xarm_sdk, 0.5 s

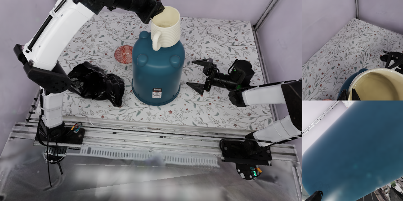R 273 -143 152, 26 96 -10, -58 7 -81, 94. L 344 11 392, 55 -61 -58, -79 -60 -11, 8. Camera -155 4 768, 42 2 -91, 8 -100 2
right.set_servo_cartesian([272.7, -142.9, 152.0, -97.1, 35.3, -19.5])
right.set_gripper_position(845)
left.set_servo_cartesian([343.6, 10.9, 391.7, -168.7, -54.1, -61.9])
left.set_gripper_position(71)

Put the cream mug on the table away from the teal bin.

right.set_servo_cartesian([272.6, -142.7, 152.2, -97.1, 35.2, -19.4])
right.set_gripper_position(848)
left.set_servo_cartesian([335.8, 32.3, 446.7, -164.8, -62.2, -64.7])
left.set_gripper_position(0)
